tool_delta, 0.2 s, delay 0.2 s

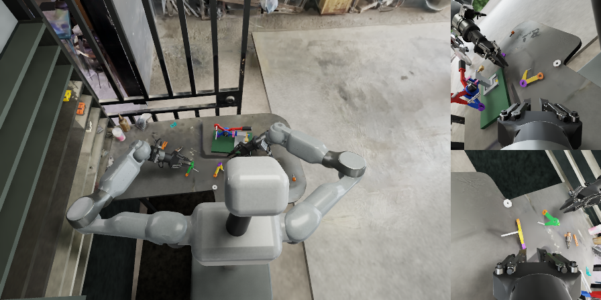R 23 1192 625, -75 65 -10, -62 -65 43, 23. L -187 1181 581, 76 64 9, -38 54 -75, 20. Camera 1283, 0 87 49, 100 0 0

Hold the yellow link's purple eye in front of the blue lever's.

R506492516501502492499 L500500500500500500499
